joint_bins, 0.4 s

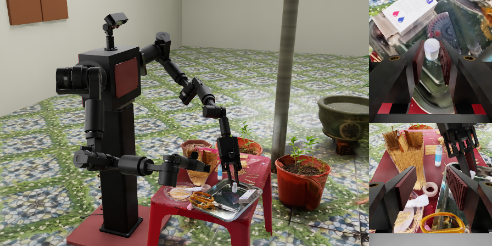R joints -83 70 128 -79 89 104 -86, 502 -261 139, 5 86 -50, 100 -5 0, 44. L joints 17 105 -37 -24 -63 32 11, 625 -163 40, 34 -62 -71, -87 -49 0, 20. Camera 939 -1676 886, -32 88 -34, 94 34 0

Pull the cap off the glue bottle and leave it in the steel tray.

128 128 128 127 127 128 130 137 130 127 129 125 130 126 126 125
